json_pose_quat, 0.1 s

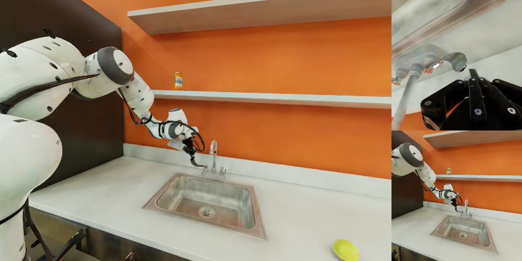R 790 -122 102, 41 -23 -88, 47 88 -1, 0. Camera -91 -364 423, 96 25 -15, 26 -96 5
{"arm": {"position": [0.790, -0.122, 0.102], "rotation": [0.232, 0.234, 0.942, -0.063], "gripper": 0.000}}

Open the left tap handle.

{"arm": {"position": [0.751, -0.124, 0.100], "rotation": [0.232, 0.219, 0.946, -0.055]}}
